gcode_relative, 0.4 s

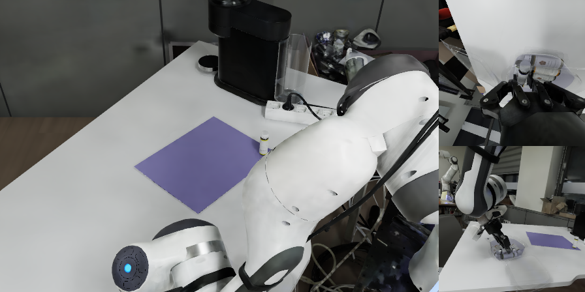R 452 250 41, -1 -56 -83, 96 24 -17, 34. Camera 112 762 962, 38 -66 -65, -87 -50 0

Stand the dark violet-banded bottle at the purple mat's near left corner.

G91 G1 X0.3 Y0.1 Z4.2 A-0.3 B0.0 C-0.2 S0.0
